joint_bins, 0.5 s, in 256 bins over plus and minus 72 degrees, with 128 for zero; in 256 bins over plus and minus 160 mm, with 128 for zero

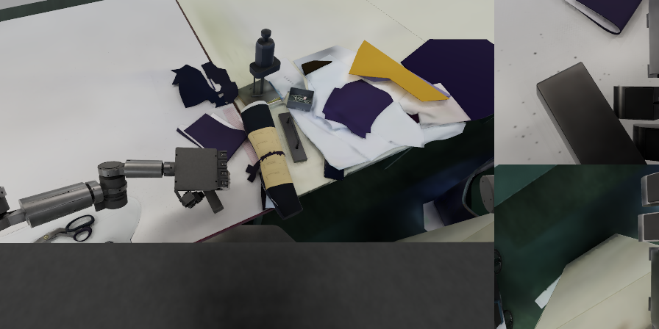R joints 158 -66 63 32 -26 -97 -101, 379 -799 264, 8 40 -91, 81 51 30, 64, tips -107 -38 151, -135 -104 151, -114 -126 153, -51 -80 41, -35 -101 42. L joints -128 -68 -9 57 -160 -40 -36, 319 143 74, 18 20 -96, 70 -71 -2, 29, tips -110 52 144, -120 100 138, -88 108 138, -47 84 40, -29 104 40. Torso joints 14. Base. Head 0 61. Camera 38 2 763, 48 1 -88, 0 -100 -1

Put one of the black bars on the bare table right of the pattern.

128 128 128 128 128 128 128 97 128 128 128 128 128 128 128 128 128 128 128 128 128 128 128 127 103 123 74 134 93 139 30 127 129 128 128 128 128 128 128 128 128 128 128 128 128 128 128 128 128 128 128 128
